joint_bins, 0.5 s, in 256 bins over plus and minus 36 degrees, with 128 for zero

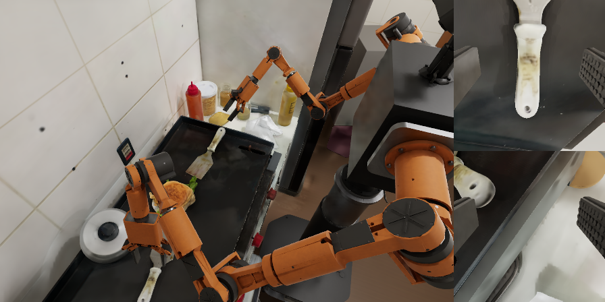R joints 129 -94 -74 -89 22 104 -36, 565 -191 262, 44 47 -77, 58 -80 -16, 71. L joints -137 -69 130 -83 -32 121 44, 545 484 276, -6 27 -96, -97 -25 -1, 71. Camera 253 632 1072, 23 -60 -77, -94 -35 0

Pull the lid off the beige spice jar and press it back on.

84 131 151 106 52 60 204 254 128 128 128 128 128 128 128 254
